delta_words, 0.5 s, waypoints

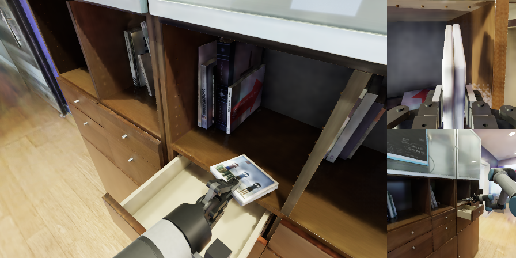R 76 365 247, 67 19 72, -13 98 -15, 18. Camera 430, 0 64 77, 100 0 0

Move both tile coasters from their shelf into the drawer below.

R left 43 up 3 near 10 tipnear 9 ccw 30 tipleft 4 close 18
